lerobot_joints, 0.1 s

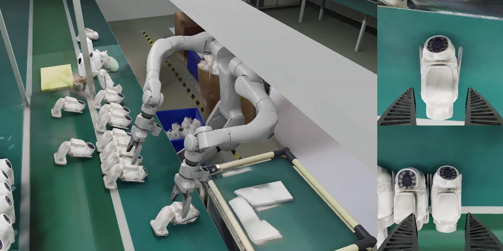R joints 15 1 -114 -74 -14 9 63, 333 117 147, 41 1 -91, -1 100 0, 98. L joints 67 84 14 -94 56 -73 -43, 207 489 109, 26 4 -96, -11 99 1, 101. Base. Camera 531 1497 1268, -28 -77 -56, -94 35 0
{"right_j1.pos": 14.9, "right_j2.pos": 0.6, "right_j3.pos": -113.7, "right_j4.pos": -74.3, "right_j5.pos": -13.9, "right_j6.pos": 9.4, "right_j7.pos": 63.1, "right_grip.pos": 81, "left_j1.pos": 67.4, "left_j2.pos": 83.5, "left_j3.pos": 14.4, "left_j4.pos": -93.7, "left_j5.pos": 55.5, "left_j6.pos": -73.3, "left_j7.pos": -42.9, "left_grip.pos": 84, "forward.pos": 0.0, "left.pos": 0.0, "turn_left.pos": 0.0}

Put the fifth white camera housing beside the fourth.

{"right_j1.pos": 19.8, "right_j2.pos": -10.0, "right_j3.pos": -114.7, "right_j4.pos": -90.4, "right_j5.pos": -14.7, "right_j6.pos": 5.4, "right_j7.pos": 63.2, "right_grip.pos": 88, "left_j1.pos": 67.0, "left_j2.pos": 80.5, "left_j3.pos": 15.2, "left_j4.pos": -92.4, "left_j5.pos": 59.7, "left_j6.pos": -73.3, "left_j7.pos": -41.3, "left_grip.pos": 83, "forward.pos": -0.2, "left.pos": -0.3, "turn_left.pos": 0.0}
